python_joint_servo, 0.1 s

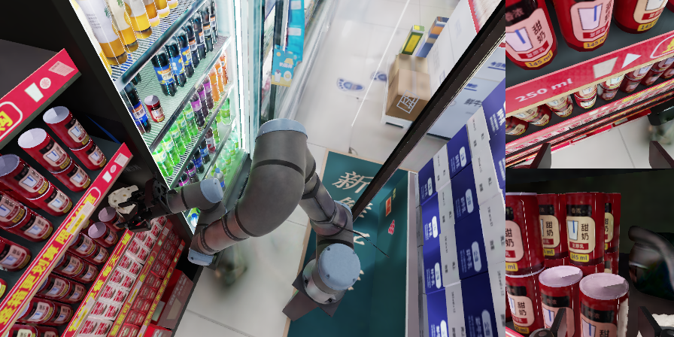R joints -60 -120 -120 48 109 -4, 610 -1 1175, 63 75 -19, 76 -65 0, 66. L joints -43 -52 -110 -87 70 42, 368 364 1355, 48 1 -88, 1 -100 0, 88. Camera 76 3 1936, 35 -44 -83, -78 -63 0
right.servo_j([-1.040, -2.098, -2.090, 0.840, 1.905, -0.072])
right.gripper.move(0.066)
left.servo_j([-0.758, -0.908, -1.927, -1.512, 1.221, 0.732])
left.gripper.move(0.088)

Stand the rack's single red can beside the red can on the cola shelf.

right.servo_j([-1.079, -2.177, -1.987, 0.830, 2.031, -0.090])
right.gripper.move(0.067)
